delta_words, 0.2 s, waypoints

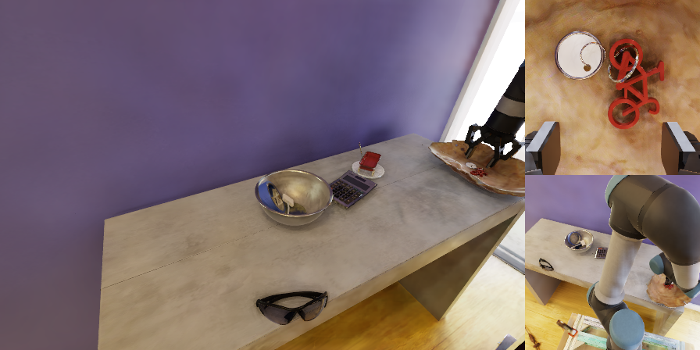R 672 410 686, -3 100 8, 49 8 -87, 51. Camera 477, -1 56 83, 100 1 0

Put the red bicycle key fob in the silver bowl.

R right 15 down 6 near 4 tipnear 1 open 1
